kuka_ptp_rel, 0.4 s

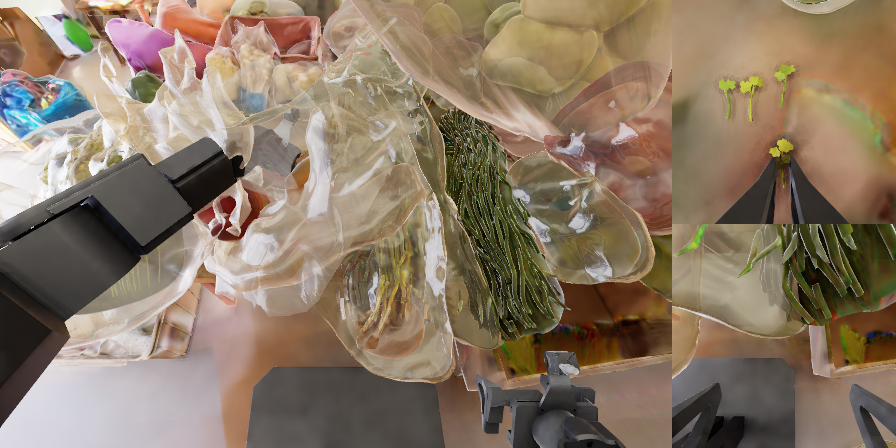R joints 51 8 -5 -123 -10 0 35, 237 -251 35, 61 0 -80, 0 -100 0, 99. L joints 45 -21 -60 56 49 1 -48, 690 139 23, 41 -22 -88, -48 -88 0, 10. Torso joints 23. Base. Camera 219 26 566, 50 0 -87, 0 -100 0

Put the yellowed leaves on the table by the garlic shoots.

R: GRIP(99.4)
L: PTP_REL {A1 -0.03, A2 0.04, A3 0.00, A4 -0.33, A5 -0.06, A6 0.00, A7 -0.08}
L: GRIP(20.4)
